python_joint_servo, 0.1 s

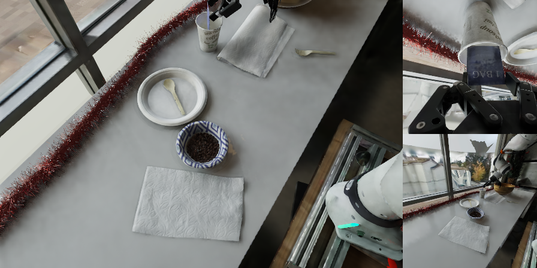R joints -24 25 -12 -106 66 124 -115, 629 -272 158, 55 45 -70, -61 79 2, 64. Camera 260 346 735, 25 -37 -90, -84 -55 0
arm.servo_j([-0.425, 0.445, -0.211, -1.855, 1.148, 2.173, -2.006])
arm.gripper.move(0.064)

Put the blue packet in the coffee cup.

arm.servo_j([-0.422, 0.463, -0.206, -1.860, 1.171, 2.214, -2.034])
